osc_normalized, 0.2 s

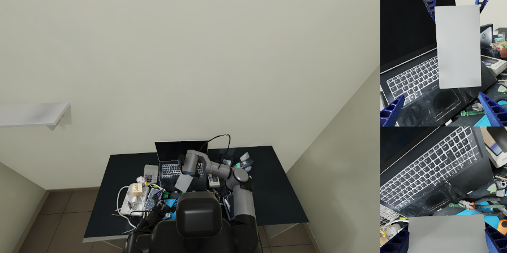R 438 1 281, 34 3 -94, -51 -83 -21, 87. L 331 130 209, 86 -51 -9, -51 -83 -23, 103. Camera -97 1 1313, 68 -2 -73, -5 -100 -2

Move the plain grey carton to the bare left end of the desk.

[-0.029, 0.101, -0.025, 0.021, 0.006, 0.002, -0.41, 0.000, 0.000, 0.000, 0.000, 0.000, 0.000, -1.00]
